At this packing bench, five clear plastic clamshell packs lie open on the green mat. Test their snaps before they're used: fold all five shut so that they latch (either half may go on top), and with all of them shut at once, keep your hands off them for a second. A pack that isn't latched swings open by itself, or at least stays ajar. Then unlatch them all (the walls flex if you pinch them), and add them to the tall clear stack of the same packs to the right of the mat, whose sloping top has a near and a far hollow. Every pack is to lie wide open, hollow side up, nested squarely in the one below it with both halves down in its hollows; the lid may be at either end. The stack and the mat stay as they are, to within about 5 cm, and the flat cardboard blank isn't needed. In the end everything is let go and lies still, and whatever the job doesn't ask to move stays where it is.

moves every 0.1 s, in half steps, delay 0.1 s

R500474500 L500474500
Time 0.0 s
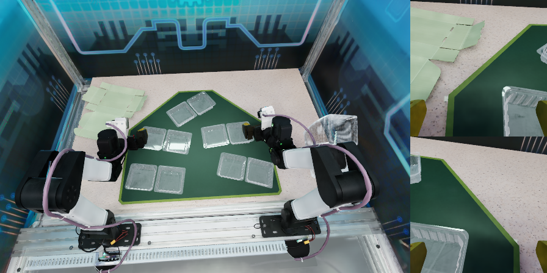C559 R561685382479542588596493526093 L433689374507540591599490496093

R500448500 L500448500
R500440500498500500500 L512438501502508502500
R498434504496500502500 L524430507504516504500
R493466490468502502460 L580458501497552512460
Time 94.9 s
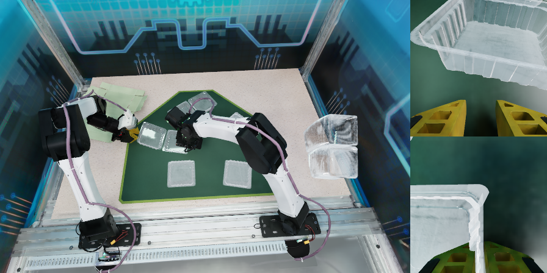C559 R489704365486595528597518486005 L436702374570571504506499400025

R506504494
R506504494
R506504496
R506504496
R506504496
R504502498
R504502498
R504502498
R504502498
R504502498
R502502498
R502502498
R502502498
R504502498
R504502498
R504502498 L514500495
R504502498 L530500494500504500500
R504502498 L545494491500506500500
R504502498 L554482497504510502500
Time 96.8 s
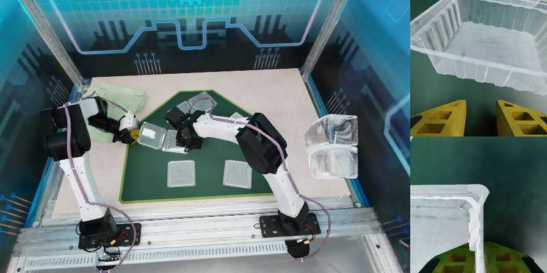C559 R489704365486595528597518486005 L439704372571571501505496400025

R504502498 L548438501506512502500
R504502498 L540392504510514503500
R504502498500500500496 L542372503510514503500
R502502498500500504496 L548360501512516503500
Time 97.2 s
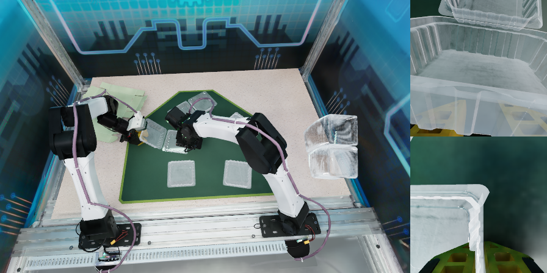C559 R489704365486595528597518486005 L446703370571570494499493400025

R502500498501500512496 L563378488508516500500
R500498498501500518496 L573400480504516500500
R500498498501500522496 L576422477502512500500
R498498498499498524496 L577432483504508500500
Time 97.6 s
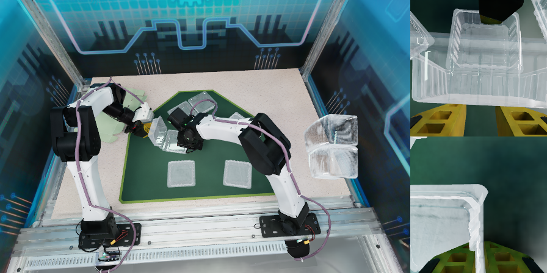C559 R489704365481593530596524487005 L457689370570571489488496401025

R498498498497498518496 L561438490506502500500
R498498498497498512496 L546444497508498500500
R498496498498498506496 L524452505510496501500
R500496498 L511458509512494499500
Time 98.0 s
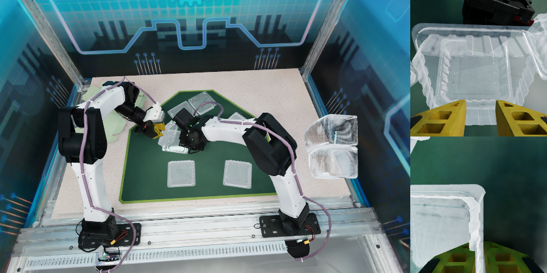C559 R489704365474592531594531487005 L467686367569571484484493402025

L505460512514496499500
R500496498 L505460512516498499500
R500496498 L503460510516498499500
R500496498 L503462510516498499500
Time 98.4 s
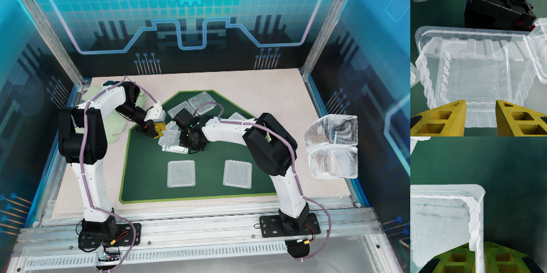C559 R489704365474591531594532487005 L467685367569571484486492401025

R500496498 L504466508514498499500
R500496498 L504480504508500500500
R500496498
R500496498 L502506500
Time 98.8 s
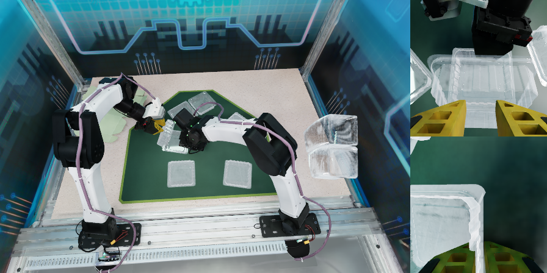C559 R489704365474591531594532487005 L468680368569571490486499401025

R500496498 L498508500
R500496498 L498506502
R500496498 L498506500
R500496498 L498508500
R500496498 L498506500
L498506500
R500496498 L498506500
R500496498 L498506500
R500496498498498502528 L498506500
R500496498496498502528 L498506502
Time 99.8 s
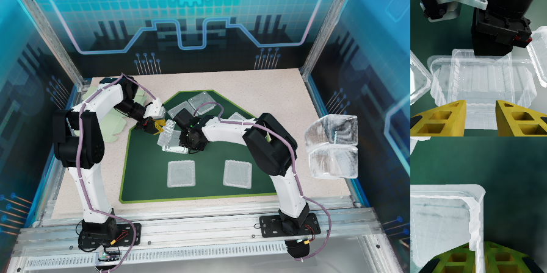C559 R489704365473591531594532487009 L468680368569571490486499401025

R500496498498498502519 L498506500
R500500500500500500500 L498506502
L498506500
L498506500
hold
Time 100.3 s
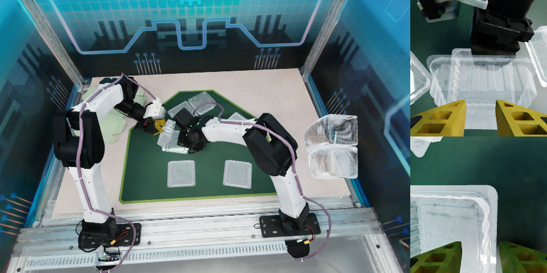C559 R488703366471590532593534488031 L468680368569571489486499401025

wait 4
R506486494
R515472487
R515454491
R510436495496500498500
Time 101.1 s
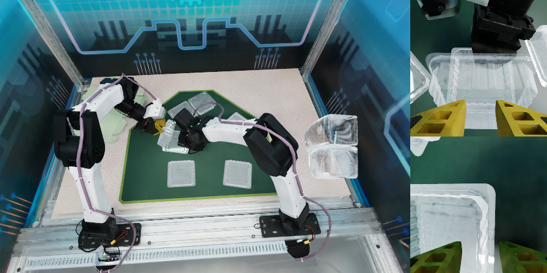C559 R489703365471591531593534488031 L468680368569571489486498401025

R502430504
R493424512500500502500
R481426521506500508500
R472426526509500515500
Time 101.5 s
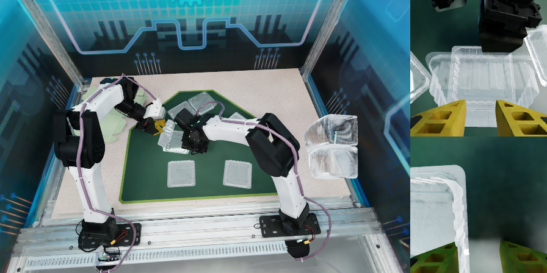C559 R493703361479595525596525485032 L468680368569572489486498401025

R470434528511500517500
R470436528511500517500
R468434530513500519500
R466434532513500519500
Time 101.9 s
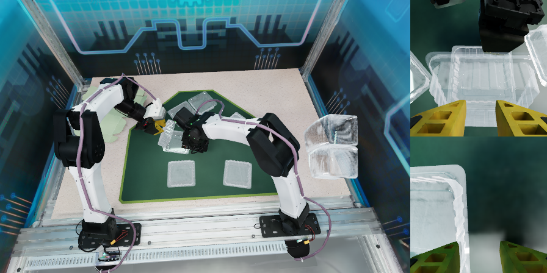C559 R494702361481595524596523485032 L468680368569572489486498401025

R468440530513500519500
R475450521511500515500
R483464511507500510500
R486476507506498508500
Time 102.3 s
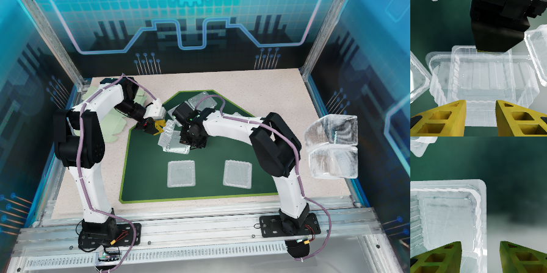C559 R491697364477593527595528485032 L468680368569572489486498401025

R488488505504498506500
R492496504
R494498502
hold
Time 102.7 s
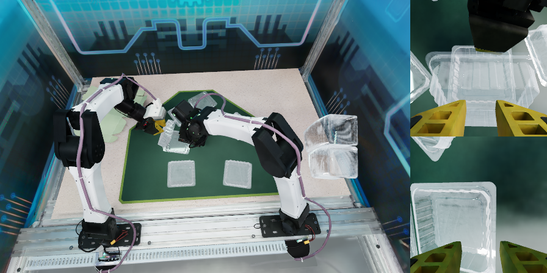C559 R490694365474592528594531486032 L468680368569572489486498401025

hold
hold
hold
hold
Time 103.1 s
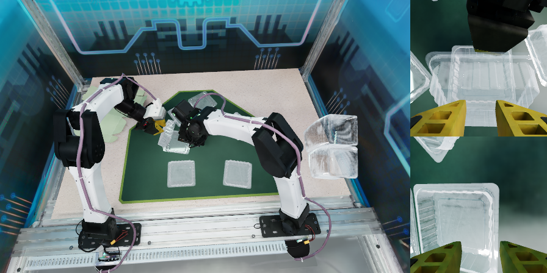C559 R490694365473592529594532487032 L468680368569572489486498401025

R526504496502500508468
R551508491503500516468
R559522490501502518489
R544532497501502516500
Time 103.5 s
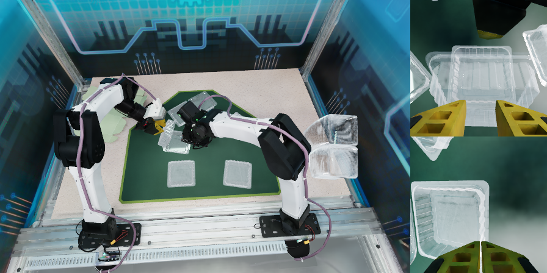C559 R494694364469590530592536487000 L468680368569572489486498401025

R512552503501498512500
R496568498500496506500
R494558498
R498552498
